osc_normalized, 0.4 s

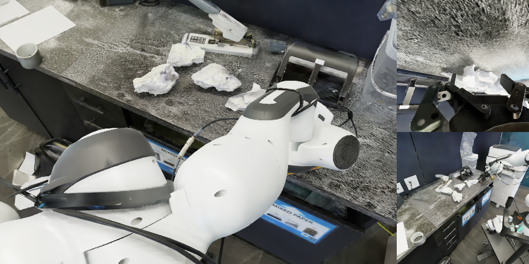R 727 146 58, 17 72 -67, -97 25 2, 87. Camera 284 -221 757, 27 51 -81, 88 -47 0

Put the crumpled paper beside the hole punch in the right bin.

[0.015, 0.054, -0.049, 0.000, 0.006, 0.003, -0.98]
